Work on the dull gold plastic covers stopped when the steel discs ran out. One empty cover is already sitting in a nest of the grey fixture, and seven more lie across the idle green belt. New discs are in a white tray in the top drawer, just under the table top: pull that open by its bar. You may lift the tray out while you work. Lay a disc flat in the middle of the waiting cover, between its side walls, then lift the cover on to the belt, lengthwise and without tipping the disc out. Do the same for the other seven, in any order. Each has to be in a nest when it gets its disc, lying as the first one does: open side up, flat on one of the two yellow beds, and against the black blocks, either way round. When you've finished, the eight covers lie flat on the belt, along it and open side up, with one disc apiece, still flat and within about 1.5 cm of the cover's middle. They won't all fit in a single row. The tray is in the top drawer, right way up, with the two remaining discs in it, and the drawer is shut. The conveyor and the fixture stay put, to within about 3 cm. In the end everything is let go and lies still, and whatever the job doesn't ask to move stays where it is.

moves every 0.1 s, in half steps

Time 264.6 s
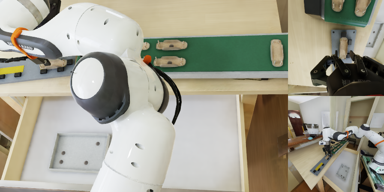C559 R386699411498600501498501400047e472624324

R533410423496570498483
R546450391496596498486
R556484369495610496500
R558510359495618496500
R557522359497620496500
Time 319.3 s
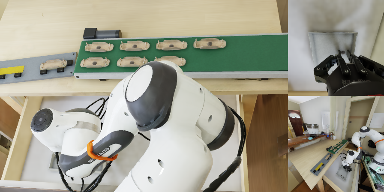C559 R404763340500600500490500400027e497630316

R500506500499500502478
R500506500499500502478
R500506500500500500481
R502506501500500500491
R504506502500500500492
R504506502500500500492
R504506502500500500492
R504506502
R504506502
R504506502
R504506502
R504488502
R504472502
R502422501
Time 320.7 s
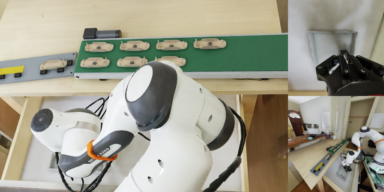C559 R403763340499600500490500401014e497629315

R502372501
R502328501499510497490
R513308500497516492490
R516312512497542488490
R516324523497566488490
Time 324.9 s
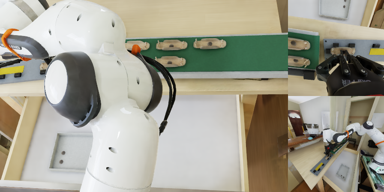C559 R387705409500600499400500498014e466616322

R497520501
R496518500
R495516502
R495516502
R495516502
R495516502
R496512503
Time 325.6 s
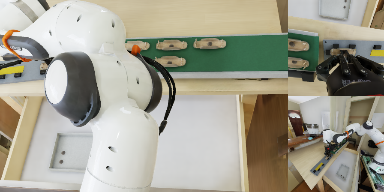C559 R387707409500600498400500498014e466616322

R497508505
R497504505
R499500506
R500498504
hold
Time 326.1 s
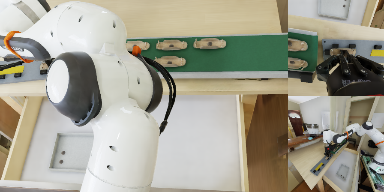C559 R387708410500600499400500498014e466617323

hold
hold
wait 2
R501500498500502500514
R501500498500502500509
R501500498500502500509
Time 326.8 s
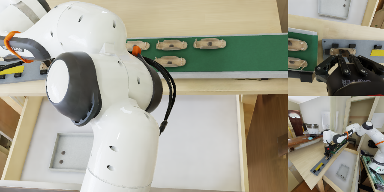C559 R386708410500600499400500497023e466617323

hold
hold
hold
hold
hold
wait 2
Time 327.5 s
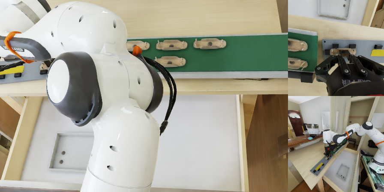C559 R387708410500600499400500498022e466617323

hold
hold
R502480501
R503464499
R503456499501496498500
R505454498501492498500
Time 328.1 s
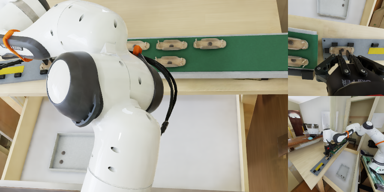C559 R386704410498600501400498498022e467616322

R507464495499464497500
R511476492497434496500
R512486493496406494500
R514494494496390494500
R510500494495380496500
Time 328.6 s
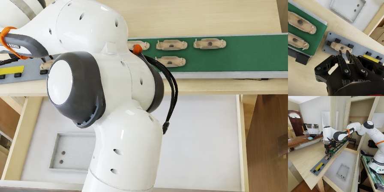C559 R386700410500600502411501455022e467615322

R506506496495376497500
R506508496494376499526
R505510498494376499526
R505510498494382499523
R504508500493386501514
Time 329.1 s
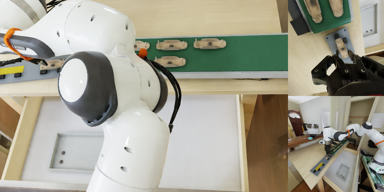C559 R386700410501600503466503406046e470619323

R503506499493410501505
R504506500493432501500
R504504502496458500500
R504504502496476500500
R504502502496486500500
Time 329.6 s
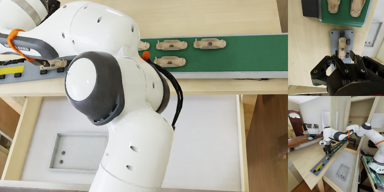C559 R386701410500600502498502400049e471621324

R504502500494490499500
R504502500494492499500
R506502501494492499500
R503502504495494502500
R502502505
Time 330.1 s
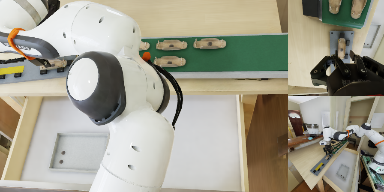C559 R387701409500600500502500400049e471622324

R499502506
hold
hold
hold
hold
